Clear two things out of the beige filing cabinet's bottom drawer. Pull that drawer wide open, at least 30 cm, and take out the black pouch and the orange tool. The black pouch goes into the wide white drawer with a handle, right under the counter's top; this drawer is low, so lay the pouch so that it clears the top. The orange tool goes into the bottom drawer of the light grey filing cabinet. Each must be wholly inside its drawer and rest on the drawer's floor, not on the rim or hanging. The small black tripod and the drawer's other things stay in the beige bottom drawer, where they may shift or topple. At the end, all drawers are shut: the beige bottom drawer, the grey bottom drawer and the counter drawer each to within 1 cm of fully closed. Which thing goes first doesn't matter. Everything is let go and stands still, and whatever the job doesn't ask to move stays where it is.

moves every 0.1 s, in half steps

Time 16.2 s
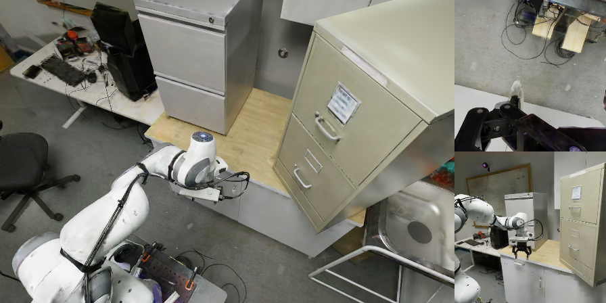C556 R478742345496598479402501520079e416645264

R491506513502496496466
R482512525503492492466
R455530559507480483468
R435544587510470473477
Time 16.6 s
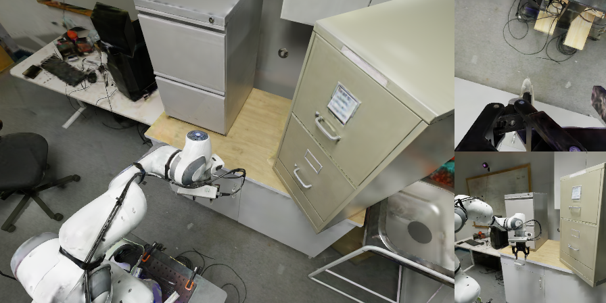C556 R475744351501598481401504514055e416645264

R415558610513462463486
R404564619513458459495
R402566623515456457500
R404566623517456457500
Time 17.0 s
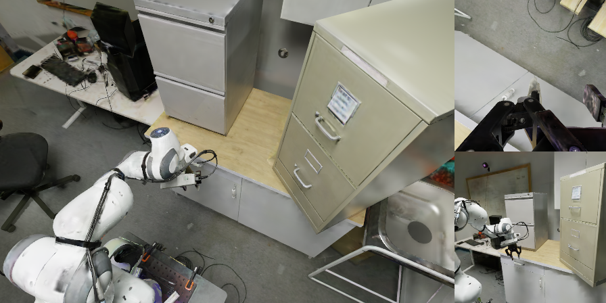C556 R462751367521597489402521495045e414645267

R408566625517458459500
R408566627517458459500
R407566631517458461500
R405568635517456461500
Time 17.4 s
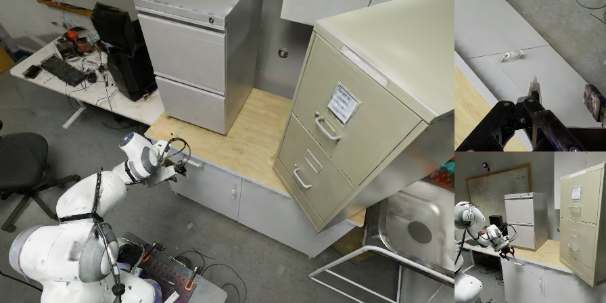C556 R446762387545589508415546473045e414646278

R409568637517458463500
R414566642517458463500
R435570633517460465500
R456576625517460465500
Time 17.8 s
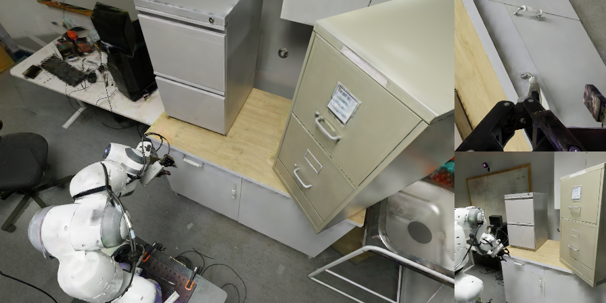C556 R434771404558577527435564459045e415650294

R485580607517462467500
R506582595517464465500
R527582582517464465500
R538582573517466465500
